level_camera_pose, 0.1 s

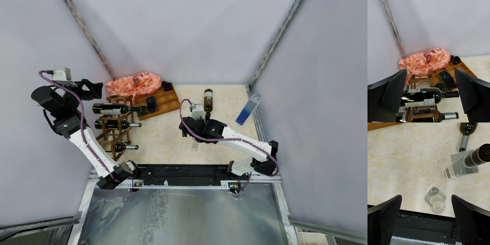R 43 696 341, -11 68 72, 99 2 13, 87. L -426 465 454, 10 0 100, 100 0 -10, 86. Camera 973, -2 88 47, 100 2 0
R511674335489568572599502513087 L394616363510500600600500490086

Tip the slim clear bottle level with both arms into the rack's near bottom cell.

R515671334490565575599501512087 L394616363510500600600500490087
